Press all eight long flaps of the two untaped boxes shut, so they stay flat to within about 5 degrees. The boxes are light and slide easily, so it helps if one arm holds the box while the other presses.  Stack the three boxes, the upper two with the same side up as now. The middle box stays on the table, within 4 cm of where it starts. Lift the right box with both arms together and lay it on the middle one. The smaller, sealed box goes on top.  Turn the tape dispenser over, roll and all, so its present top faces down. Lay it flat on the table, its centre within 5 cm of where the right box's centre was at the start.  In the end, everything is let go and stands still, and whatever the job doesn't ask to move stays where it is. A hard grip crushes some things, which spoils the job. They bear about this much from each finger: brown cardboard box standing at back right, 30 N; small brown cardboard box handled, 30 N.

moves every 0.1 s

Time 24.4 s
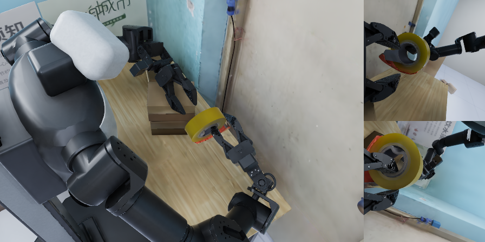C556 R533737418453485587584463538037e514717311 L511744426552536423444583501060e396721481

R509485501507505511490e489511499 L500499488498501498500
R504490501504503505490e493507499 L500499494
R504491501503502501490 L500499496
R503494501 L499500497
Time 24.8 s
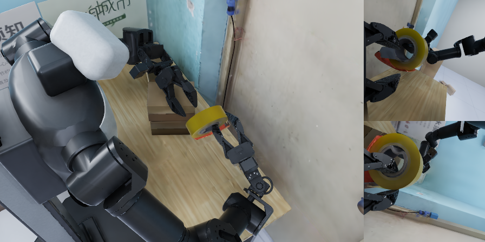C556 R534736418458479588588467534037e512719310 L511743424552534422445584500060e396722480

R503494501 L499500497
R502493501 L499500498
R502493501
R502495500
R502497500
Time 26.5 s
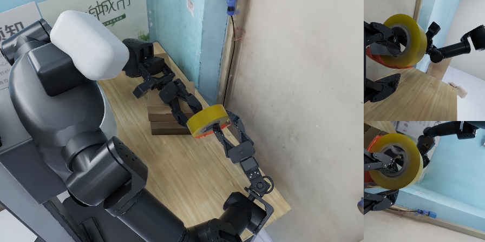C556 R534734418458477588588467534037e512719310 L517749414560536428451587503060e396728474

L507503493
L504501498
L502500500
L501499502
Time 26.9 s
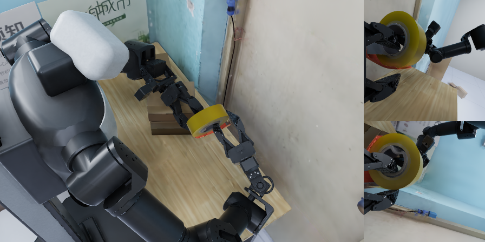C556 R534734418458477588588467534037e512719310 L518750413560536428451587503060e398729473

L501499502
L501499502
L501499502
hold
L501500501500499500460
L501500501500500500460
L499500500500500500468
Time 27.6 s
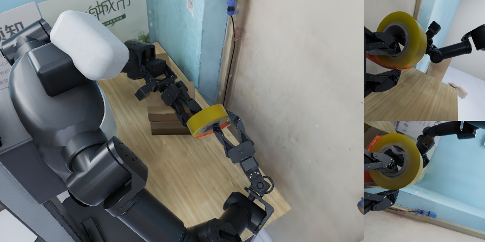C556 R534734418458477588588467534037e512719310 L519750413560536428451587503038e398729473

L500500500500500500483
L500500500500500500483
L500500500500500500483
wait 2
R500501500500500500524
R500500500500500500524
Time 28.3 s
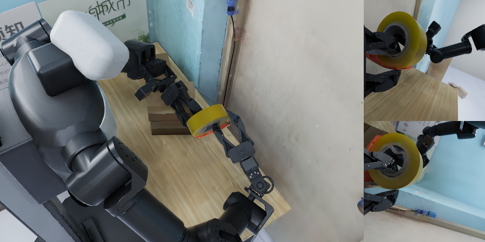C556 R535734418458477588588466533046e512719310 L519750413560536429451587503038e398729473

R502502495499499500520
R503506490499499500508 L500498499
R510510477 L501499499
R514513467 L501499499501500500490
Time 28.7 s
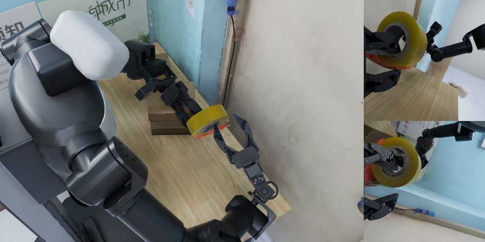C556 R537734413457476587588466534060e512719310 L519751414560536429451587503038e398729473

R518515462 L504510501511502504490
R519515461 L507518503520504507490
R513511474 L511519503525504508490
R506507488 L512521502527505509490
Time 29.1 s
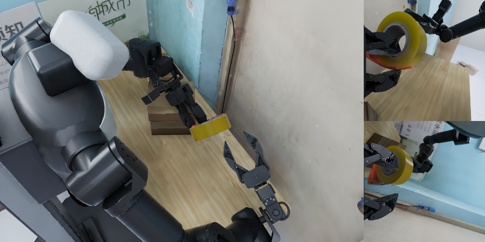C556 R544738399458477588588466533060e511720309 L521761417551564442441574531038e406727474

R499504496 L512521501527506509490
R498504498 L513522502527505509490
R498504499 L512524503528505510490
R498503500 L512524502528506510490
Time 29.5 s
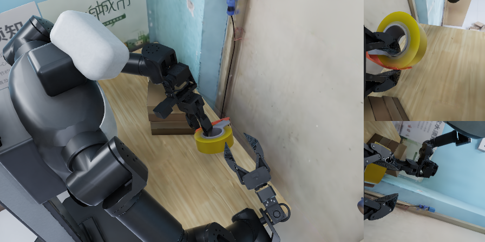C556 R544738398458477588588466533060e511720309 L524773419535589471435545561038e423725471

R498503500 L513524502528505510490
R498503500 L513525503528505511490
R498503500 L511527502525505510490
R498502500 L510528503523504508490
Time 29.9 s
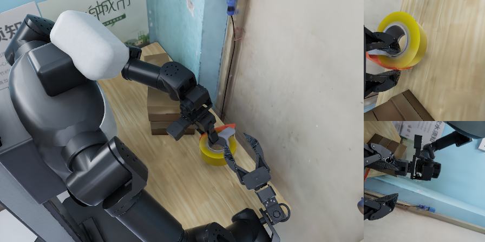C556 R544739398458477588588466533060e511720309 L528782421522598502435513575038e440721463

R499502500 L505533502514502505490
L503535500506501502490e513494491
L501526503503500501490e507494499
L500515504
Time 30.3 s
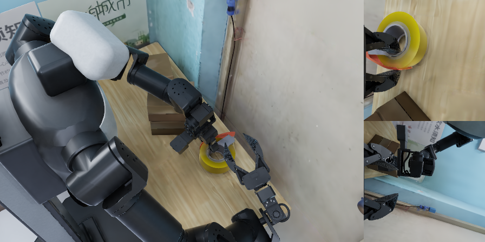C556 R544739398458477588588466534060e511720309 L529796422517598514436500577038e446719458

L502507501
L502504500
L501502500
hold
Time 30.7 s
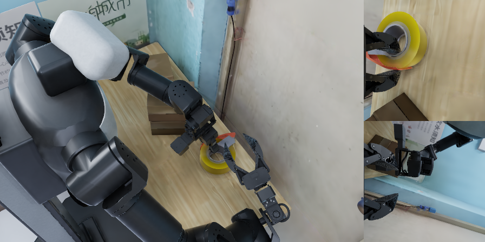C556 R544739398458477588588466534060e511720309 L530797422518597514436500577038e446719457

hold
hold
L500500500500500500523
L500500500500500500523
L500500501500500500519
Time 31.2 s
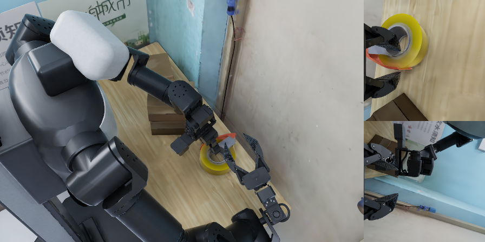C556 R544739398458477588588466534060e511720309 L530797422518597514436500577052e446720457

R500499500 L500500501500500500508
R500500500 L499494500
L498488499e502493507
L497475498e502490512
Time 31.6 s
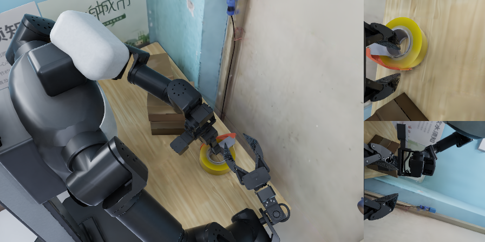C556 R544739398458477588588467534060e511720309 L529794421517597514436501577059e447718459

R499500500 L495464500
R497502503499500501500 L504455509503502495500
R495504505498499502500 L513451520504503491500
R493506505498498503500 L518449529505502489500
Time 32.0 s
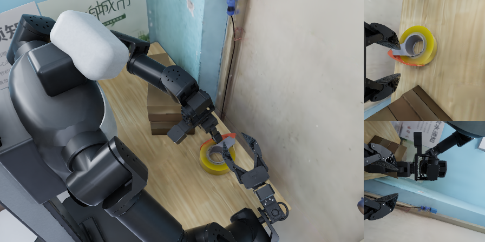C556 R543740399457478588588469535060e511720309 L531776425525595517438502578059e446713466

R493505506498498503500 L520449531505503488500e498474529
R492505508497498503500 L520449532505503488500e497471529
R492506508497498504500 L519449534506503488500
R490508507496499504500 L514457533505503490500
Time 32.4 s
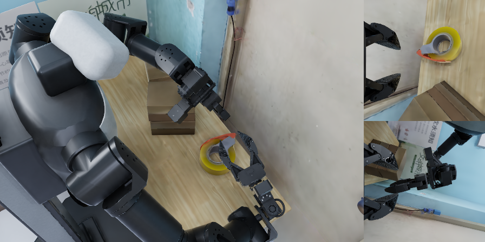C556 R540742403457479588589475538060e510720308 L539757437541588522442507582059e445704476

R486510509496499504500 L511462534505503491500
R480513509494499504500 L505471537504504493500
R477515510493499505500 L501477537503505496500
R473518509492499506500 L495487541503504499500
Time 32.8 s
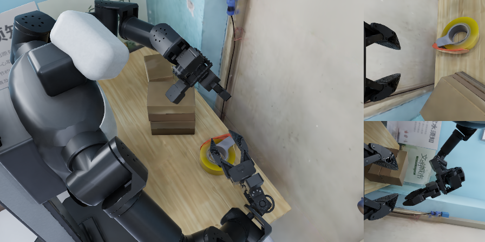C556 R534747406457483589590482540060e510719305 L541747449549584523448507585059e440698484

R469520511491500507500 L491493542502504500500
R463523511489500507500 L484504544501505503500
R459524512488499507500 L480509546501505505500
R456526512487500508500 L474517549501504507500
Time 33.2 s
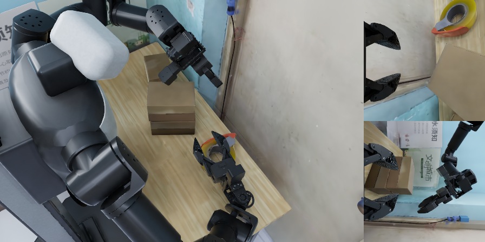C556 R519757413460495591592500540060e508716298 L534748467548586519457504590059e430692492

R454527513487500509500 L471523550500505508500
R451528513486500509500e491500488 L468528550500505510500
R451527515486501508500e490503490 L468528551500505510500
R453524514487501508500 L469527549500505510500
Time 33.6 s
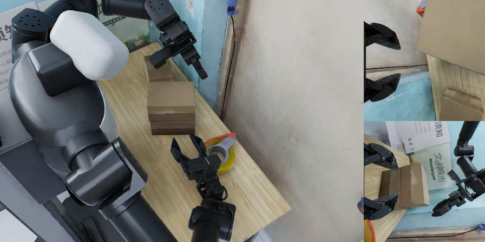C556 R500770419461509592591520536060e505716293 L522759485538592514465500594059e422688496

R454524514487501509500 L468527551500504510500
R452526514487501509500 L468527549500505510500
R451526515487500509500 L467527549500505510500
R453524515488500508500 L469526546500505509500
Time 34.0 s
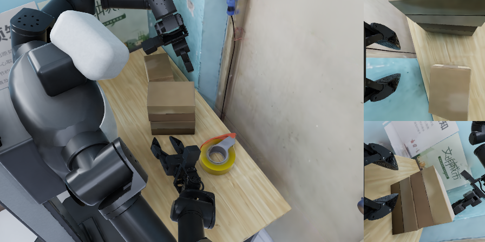C556 R482782425461523589588537529060e503719295 L510770504526596511475496597059e421685497

R457522515488501508500 L471524544500504509500
R468515511491500506500 L478517532500503507500
R478509507495500503500e491510504 L487511520500502504500
R492504504e492506501 L494505508
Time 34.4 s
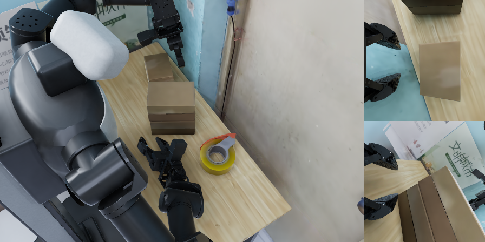C556 R470788428460531586585546523060e501723298 L502777515519598510479494598059e422684497

R498499502 L497502503
R502499501
hold
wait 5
R496500503 L499506500500500501500
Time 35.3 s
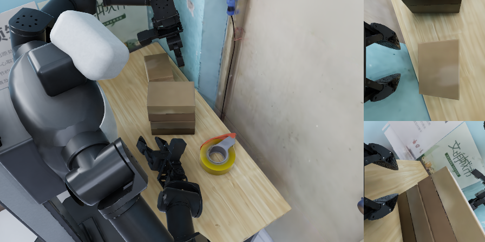C556 R470788429460531587586546523060e500724299 L502777515519598510479494598059e423684497

R492500506499500501500 L498512501
R481499514497500502500 L497527501500499503500
R474498521495500502500 L495539501500498504500
R469495524496499502500 L493541499500499504500
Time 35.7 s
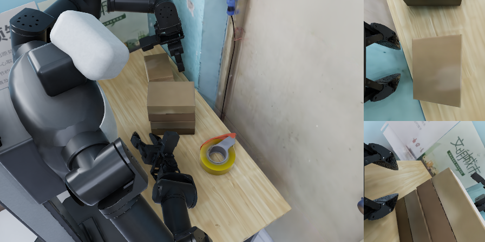C556 R463789435460535585585549520060e499726303 L501788516515598510478493597059e426688495

R471495523497499502500 L489536499501499504500
R475496519497500502500 L483521499501498503500
R479495517497500502500e490511513 L479509497500498502500
R481496515497500502500e489511513 L470501504501492505500
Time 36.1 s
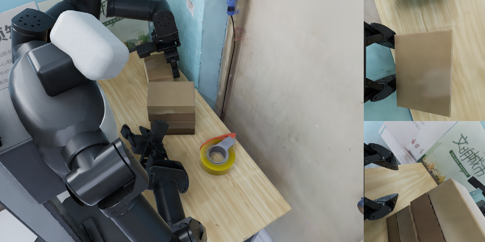C556 R454788442459538583584551518060e497730309 L496795516512599512477491597059e425691494

R484495517498501503500 L463500509502486509500
R483498516498500503500 L460500509501483510500
R484500515498500502500 L459501508500482510500
R484501515498500502500 L458501506500481510500
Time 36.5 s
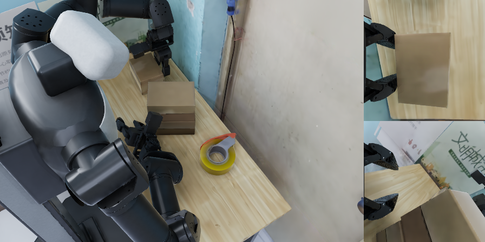C556 R447787449459540582582555515060e494734315 L479794519493599514455484588059e421693495

R482501514497500502500 L458501504500480510500
R482503514497500502500 L457502501499479510500
R482502515498500502500 L457502498498477511500
R482505514497500502500 L458502496498476510500
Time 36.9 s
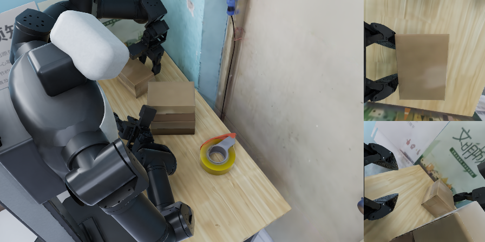C556 R441788455458542581581557512060e490737322 L463794518475597507432478570059e415695496

R482505513497499502500 L459502494497475510500
R483505513497499502500e485507515 L459502491496475510500
R484506513498500502500e484507515 L462502489496475509500
R486505514498501502500 L463501486496475508500
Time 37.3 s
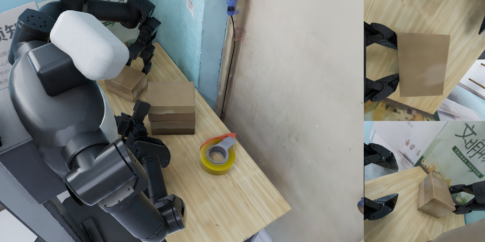C556 R434790461457544579580560510060e485739329 L448794514463593490414471542059e406696497

R486507512498500502500 L465500484495475507500
R484506511498500502500 L468500482494475507500
R485506511497500502500 L471500481494474507500
R485505510497500502500 L475500480495475505500
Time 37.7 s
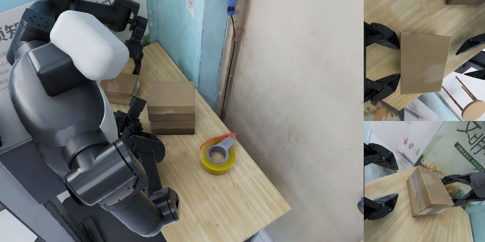C556 R429792465456545578578562508060e481740335 L437794506464587468407465511059e395695498

R487506510 L476500480495477504500
R490505506 L482500485496484503500
R492504503499499501500 L487500490497490503500
R496502502 L495499494499495501500
